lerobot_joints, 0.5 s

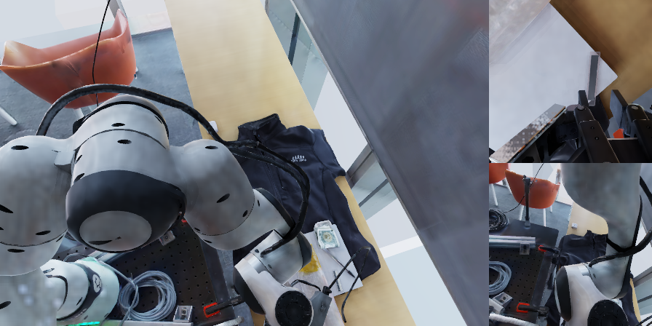R joints 21 44 -32 -129 64 154 156, 451 -161 67, 0 2 -100, -66 -75 -1, 27. Camera 370 -139 1020, 11 41 -90, 96 -26 0
{"j1.pos": 20.7, "j2.pos": 43.6, "j3.pos": -31.7, "j4.pos": -129.2, "j5.pos": 64.1, "j6.pos": 154.3, "j7.pos": 155.8, "grip.pos": 31}

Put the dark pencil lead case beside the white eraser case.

{"j1.pos": 19.4, "j2.pos": 49.9, "j3.pos": -30.1, "j4.pos": -124.6, "j5.pos": 70.9, "j6.pos": 154.0, "j7.pos": 154.1, "grip.pos": 32}
